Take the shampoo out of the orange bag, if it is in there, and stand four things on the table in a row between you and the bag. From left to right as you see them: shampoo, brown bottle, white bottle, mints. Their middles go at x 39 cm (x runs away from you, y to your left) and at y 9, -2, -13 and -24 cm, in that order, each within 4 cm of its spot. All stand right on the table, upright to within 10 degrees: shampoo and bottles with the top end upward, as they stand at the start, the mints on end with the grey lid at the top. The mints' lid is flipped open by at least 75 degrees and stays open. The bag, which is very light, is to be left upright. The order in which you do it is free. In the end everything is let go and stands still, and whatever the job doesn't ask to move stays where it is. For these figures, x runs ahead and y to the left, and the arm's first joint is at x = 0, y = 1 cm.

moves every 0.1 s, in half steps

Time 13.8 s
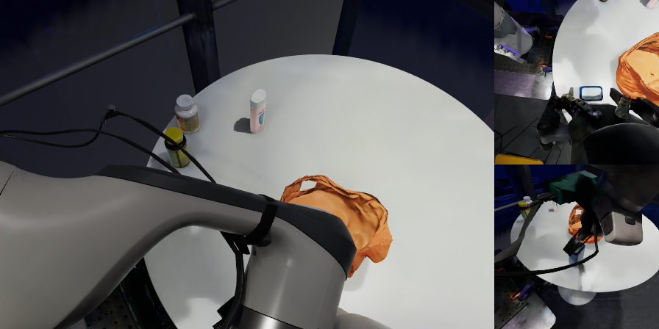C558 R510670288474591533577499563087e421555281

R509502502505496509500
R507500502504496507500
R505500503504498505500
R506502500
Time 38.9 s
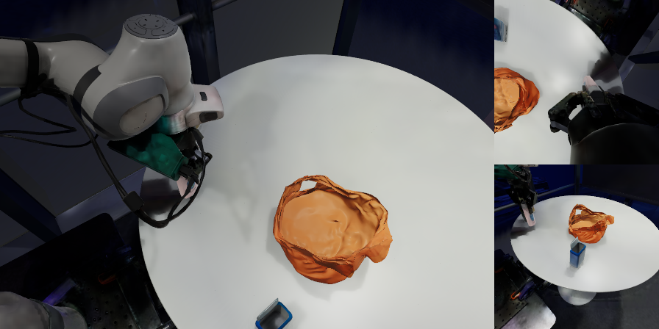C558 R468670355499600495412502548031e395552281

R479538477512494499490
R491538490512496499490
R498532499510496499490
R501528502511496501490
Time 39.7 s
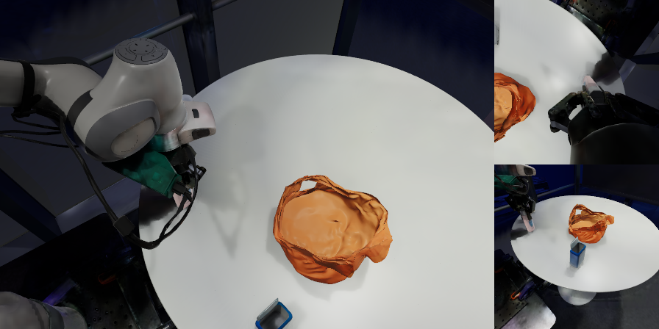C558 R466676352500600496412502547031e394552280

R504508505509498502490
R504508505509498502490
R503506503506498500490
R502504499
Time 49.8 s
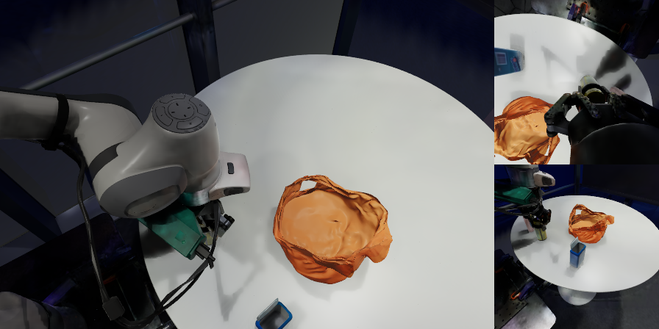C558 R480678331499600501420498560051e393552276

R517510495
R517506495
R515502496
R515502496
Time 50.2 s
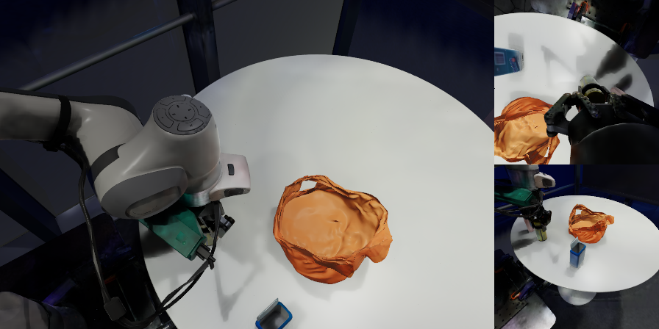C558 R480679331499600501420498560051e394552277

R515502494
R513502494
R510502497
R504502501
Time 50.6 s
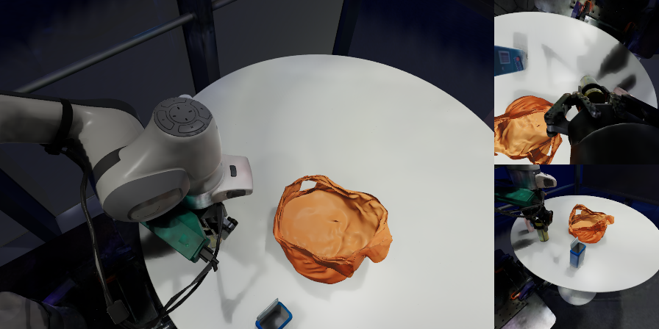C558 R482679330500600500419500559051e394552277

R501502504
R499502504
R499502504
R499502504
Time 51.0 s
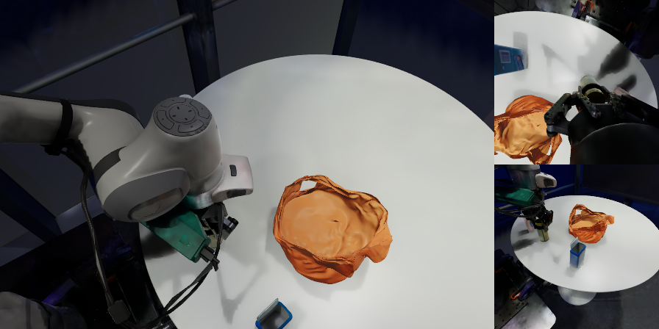C558 R482679330501600500419500559051e394552277

R499502504
hold
hold
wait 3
R500500500501500502533
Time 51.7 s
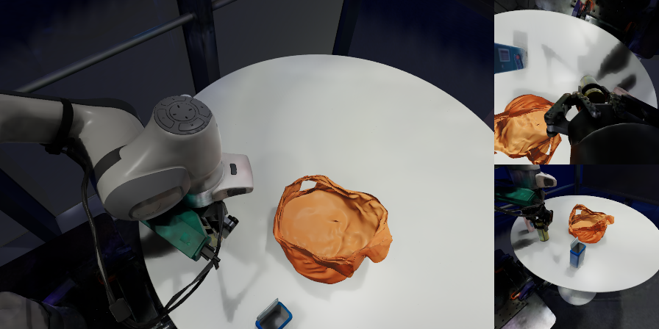C558 R482679330501600500419501558051e395552277

R499500498501500502533
R498482499501500502533
R500462500500500500525
R498416509502500499516
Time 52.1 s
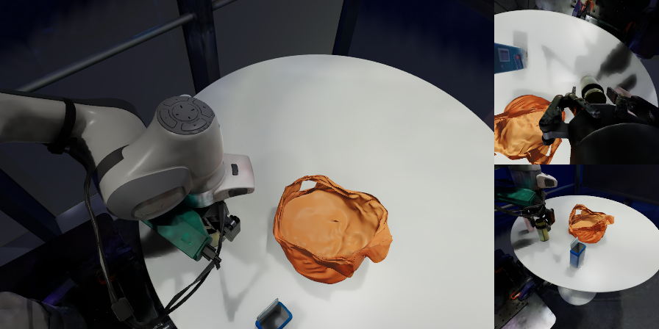C558 R482679330500600500419500559080e395552277

R492378517500500500508
R477370563
R463378609
R448416650
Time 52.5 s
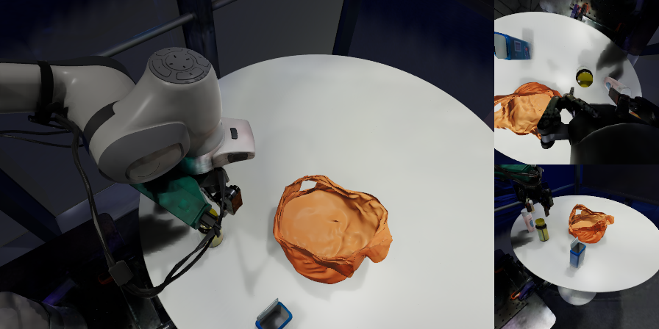C558 R481663340501600500418501557084e391552275

R443448671
R445474676
R452488678499504504500
R456492679498504507500
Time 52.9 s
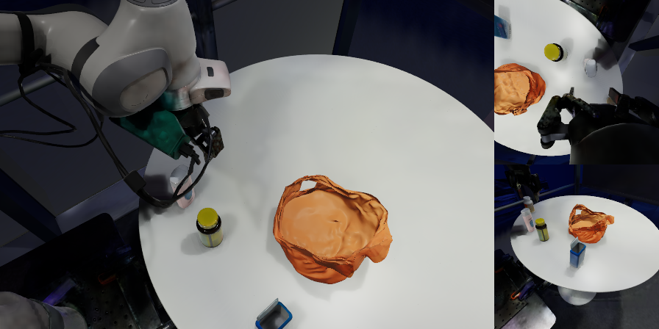C558 R473659366503600501417502556084e396552282

R459492681498504507500
R463492675497506505500
R463492669497506505500
R469496644497506505500
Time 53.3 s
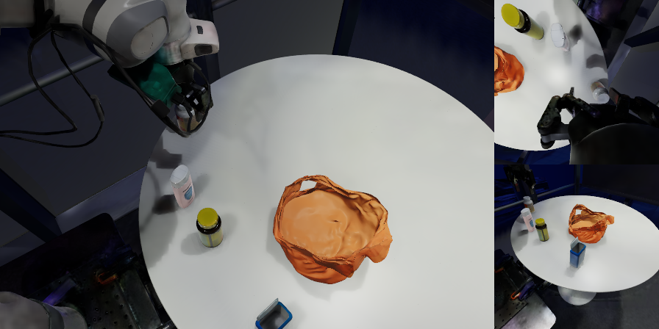C558 R467660392501600501417500555084e405554296

R477500621497506505500
R488502581497504503500
R495504549496504501500
R502496520496504499500
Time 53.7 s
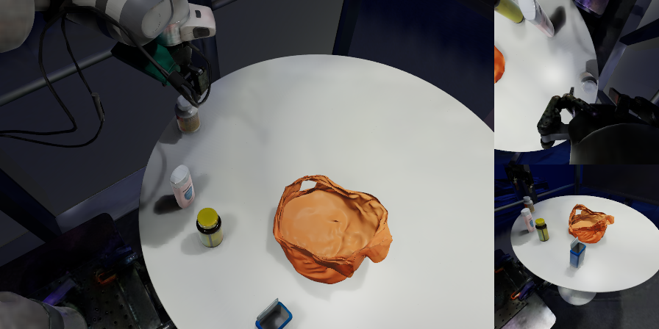C558 R464664405499600502417498555084e411556305

R504488505495504497500
R502480499497504497500
R501476496497504497500
R498476494497504497500
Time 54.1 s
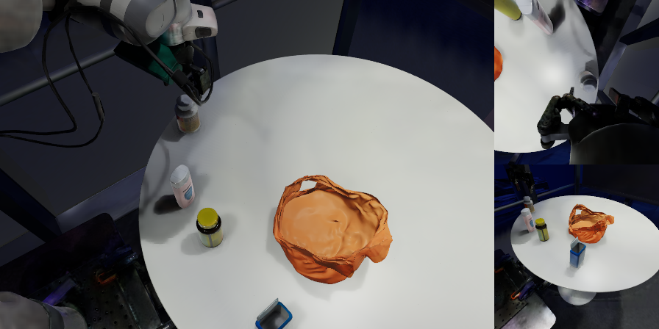C558 R464664406499600501417498556084e412557306

R498478492497504497500
R498480492
R500484492
R500488492
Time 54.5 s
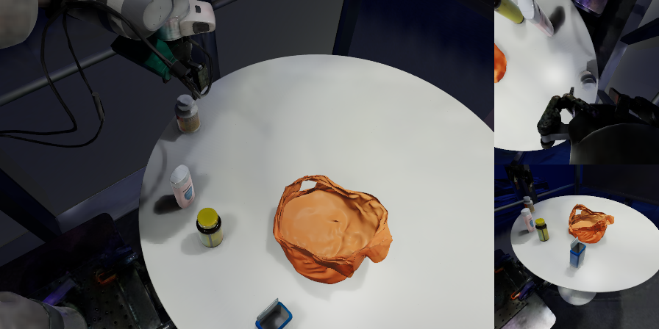C558 R464662406500600500418500557084e411557306

R502494491
R502498493
R500502494
R501504496
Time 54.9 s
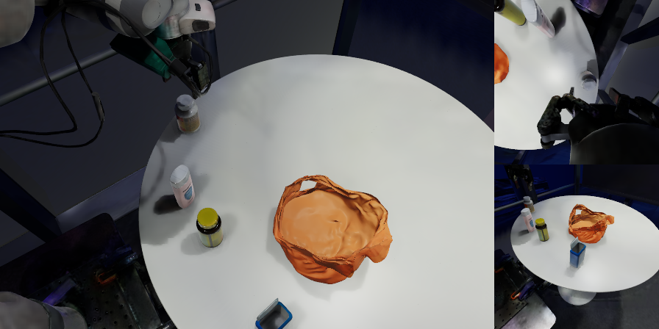C558 R464661406500600500418500557084e411557305

R499504496
R497504497
R498504499
hold
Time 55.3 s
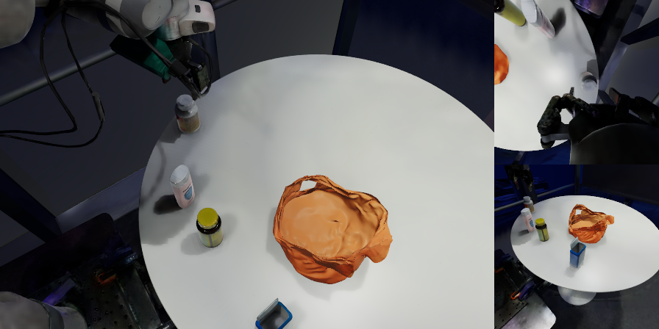C558 R464662405500600500418500557084e411557305

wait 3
R501514504
R500530506
R499564511
R500594515
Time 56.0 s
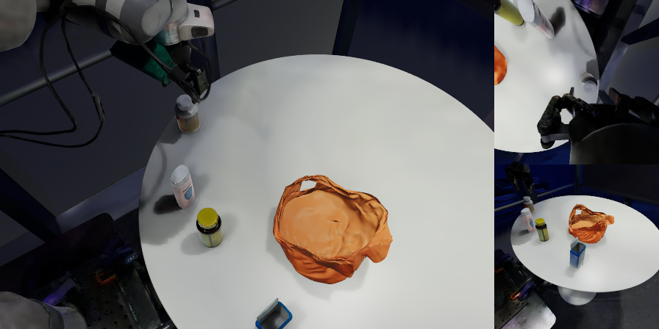C558 R463665405500600500418500557084e411557306

R501608516
R503610516
R503586516
R503562516
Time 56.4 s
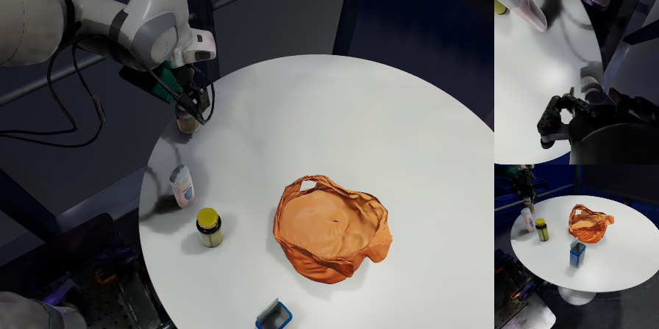C558 R463679405500600500417500556084e415559310

R503536516
R502518514
R501510512
R501508512
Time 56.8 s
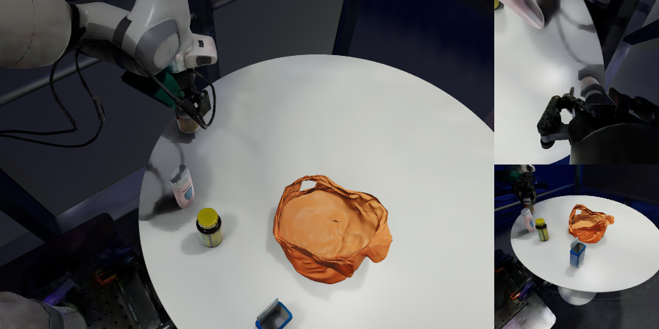C558 R463682405500600500417500556084e416560312

R501508512
R501508512
R501508510
R500508508
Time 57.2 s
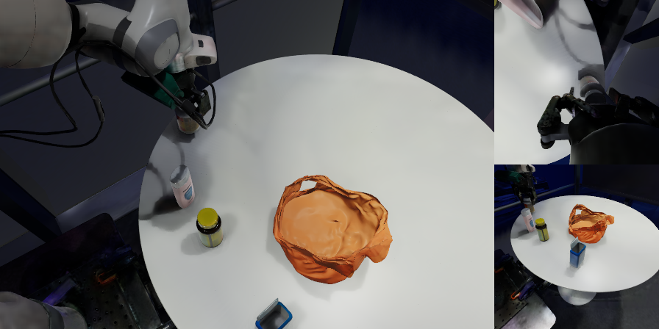C558 R463682406500600500418500557084e416560312

R500506508
R502502506
R504498505
R505496503
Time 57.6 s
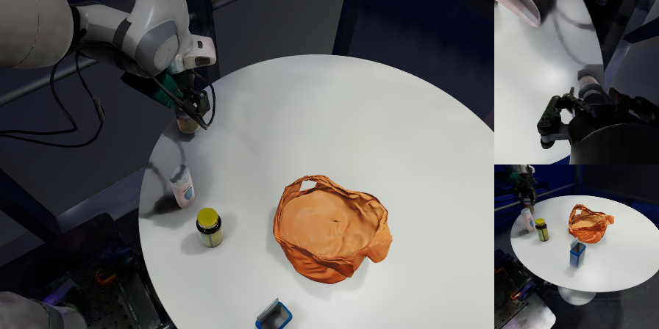C558 R463683407500600500418500557084e416560313

R505496503
hold
hold
hold
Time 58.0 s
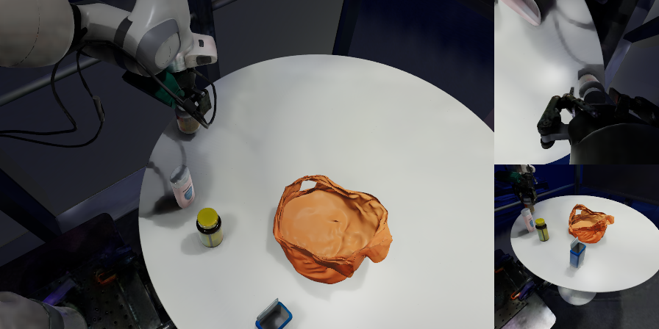C558 R464683407500600500418500557084e416561313

hold
hold
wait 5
R499500498500500500460
R499500498500500500460
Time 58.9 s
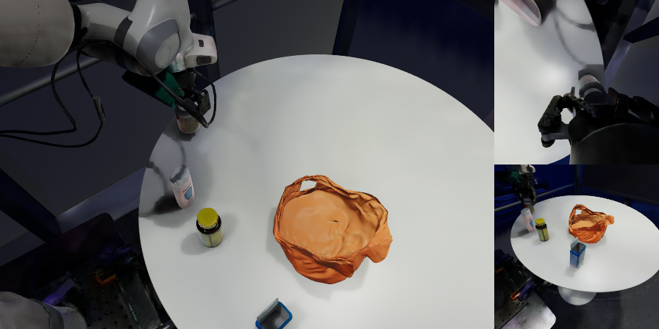C558 R464683407500600500418500557076e417561313

R499500498500500500460
R499500498500500500460
R499500498500500500460
R499500498500500500460
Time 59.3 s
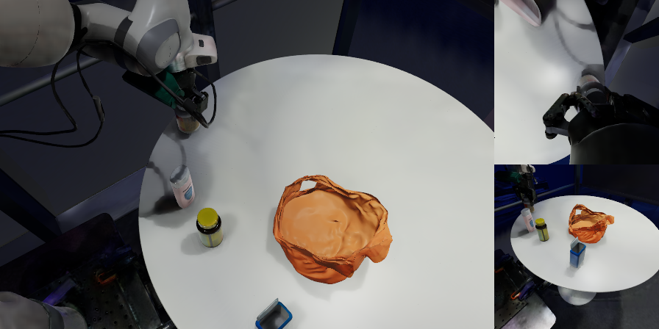C558 R464683407500600500418500557057e417561313

R499500498500500500460
R499500498500500500460
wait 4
R499482498
R499464498
R499416498500508500490
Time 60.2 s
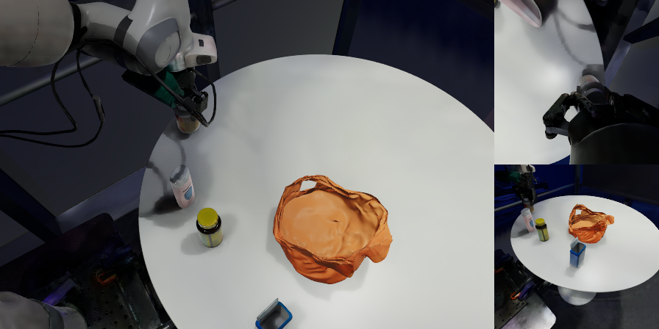C558 R464681407500600499418501557057e416560312

R502372499502514499490
R507334481502526499490
R510314462504534501490
R520336417505540503490
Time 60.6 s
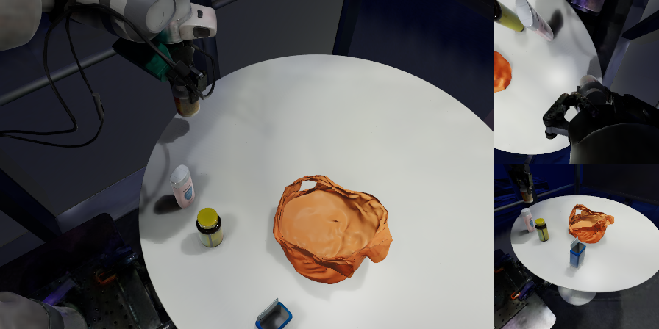C558 R466661404502600498425503566057e411557305

R530366381505542503490
R540416349505540503490
R544456327505538503490
R541484317506536505490
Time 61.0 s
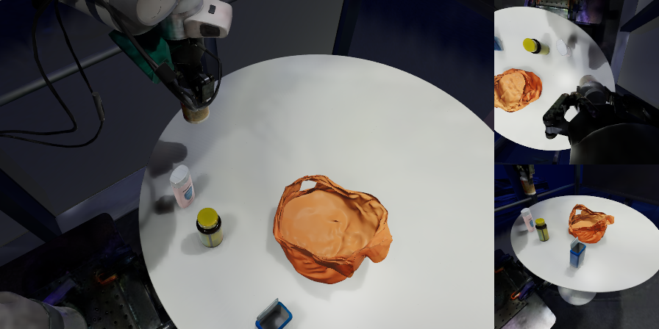C558 R475646383502600497438503579057e403553292

R538494316506534505490
R535494319507532502490
R536492321509530502490
R538490320508528500490
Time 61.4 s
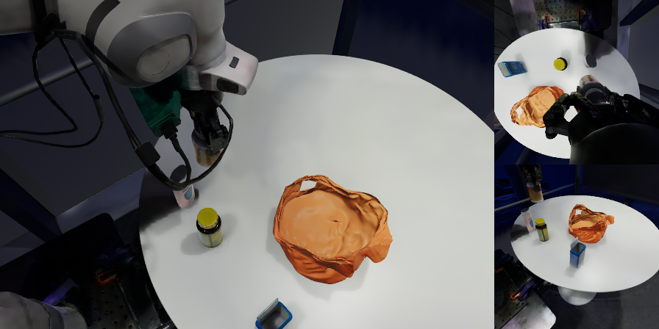C558 R483646356499600498454502589057e396552281

R540490320506526498490
R543490319503526497490
R546492320503526497490
R545520331503530497490
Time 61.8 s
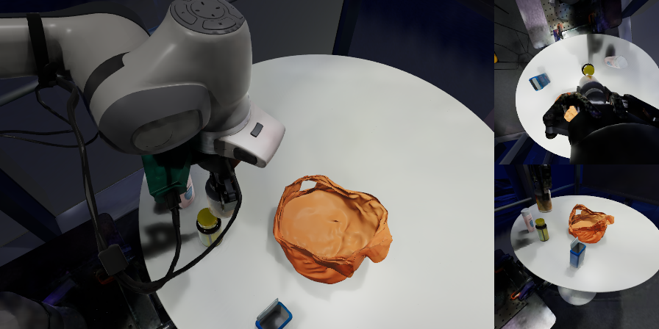C558 R492645328499600499470501595057e389553273

R545548337503532497490
R533598376501532498490
R529636413503532495490
R519652457501528496490
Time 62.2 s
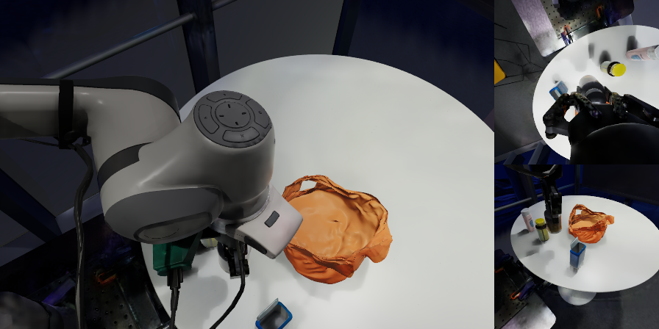C558 R496658309498600500487499599057e390553272

R514654483499526496490
R510626499499520496490
R511598503501516496490
R513566502501512496490
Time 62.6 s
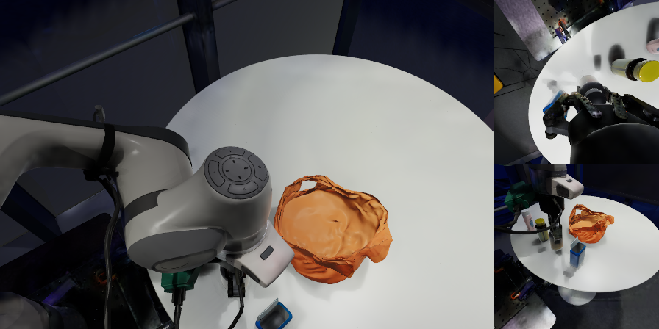C558 R496677307498600499495501600057e398552277

R514544504503508495490
R512530505503506495490
R510526505505506494490
R510518505505506494490
